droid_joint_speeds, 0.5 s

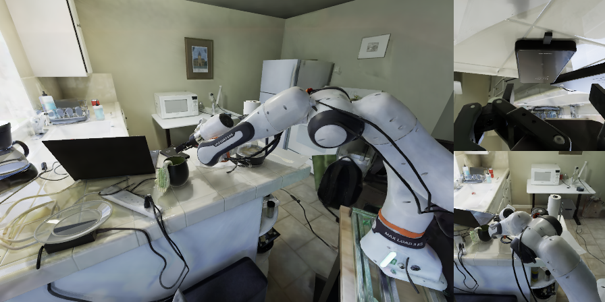R joints 25 49 -24 -85 26 182 -2, 891 46 385, 80 -9 -59, 12 99 1, 88. Camera 269 674 771, 46 -79 -42, -86 -51 1

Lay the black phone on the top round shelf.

[0.00, 0.00, 0.00, 0.00, -0.02, 0.00, 0.01, 0.01]
